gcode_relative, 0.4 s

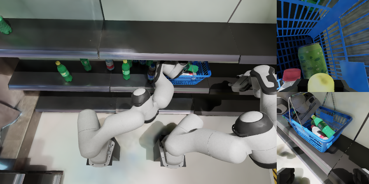R 374 -649 286, 51 46 -73, 67 -74 0, 78. L 643 -300 126, 58 0 -82, 80 -21 56, 29. Camera -191 -4 1159, 47 0 -88, 1 -100 1

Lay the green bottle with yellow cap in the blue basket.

T2 G91 G1 X-4.4 Y3.6 Z-18.4 A-0.4 B6.1 C4.0 S0.0
